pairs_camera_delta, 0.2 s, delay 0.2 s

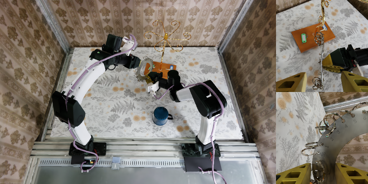R 56 -86 1016, -83 -33 46, -8 -74 -67, 28. L -13 -165 881, 64 -6 76, 71 43 -56, 39. Camera 966, -2 -49 -87

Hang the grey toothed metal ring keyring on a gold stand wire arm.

R: position x=-2 y=-7 z=-9 rotation rx=+2.1 ry=-1.3 rz=+0.6 grip=-28 | L: position x=+0 y=+0 z=+0 rotation rx=+0.1 ry=-0.1 rz=-0.1 grip=+1
